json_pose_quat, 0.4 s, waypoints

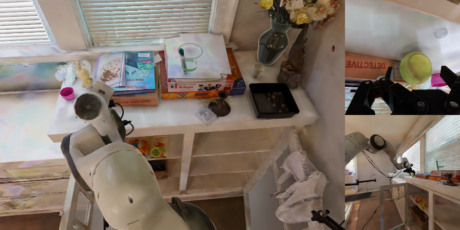R 856 99 432, 64 5 -77, -6 100 1, 89. Camera 229 1 1135, 56 -21 -80, -33 -94 1
{"arm": {"position": [0.856, 0.099, 0.432], "rotation": [0.341, -0.028, 0.940, 0.015], "gripper": 0.089}}

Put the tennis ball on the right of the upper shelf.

{"arm": {"position": [0.869, 0.099, 0.420], "rotation": [0.341, -0.032, 0.939, 0.013]}}
